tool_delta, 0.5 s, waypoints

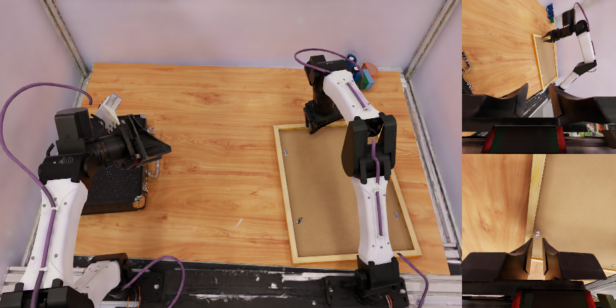R 238 911 643, 20 98 8, 24 3 -97, 22. L -175 697 430, 70 43 57, 60 -78 -15, 51. Camera 950, -1 86 52, 100 2 0

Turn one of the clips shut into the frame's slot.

R497505504497499510499 L501500500500499500501
